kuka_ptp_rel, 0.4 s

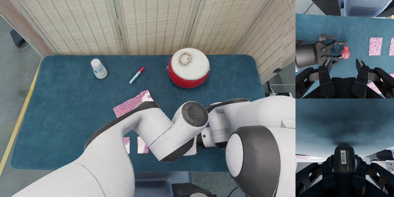R joints 1 21 -16 -153 74 113 -39, 308 -155 41, 0 87 -50, -100 0 1, 45. L joints -19 3 -33 -135 2 137 82, 309 -148 175, -1 1 -100, 1 100 1, 55. Camera 199 -34 879, 39 0 -92, -4 -100 -2

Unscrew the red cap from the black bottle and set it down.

R: PTP_REL {A1 -0.14, A2 1.44, A3 0.27, A4 0.62, A5 0.65, A6 -0.02, A7 -0.88}
R: GRIP(29.8)
L: PTP_REL {A1 -0.08, A2 0.01, A3 0.07, A4 0.01, A5 0.00, A6 0.00, A7 -0.01}
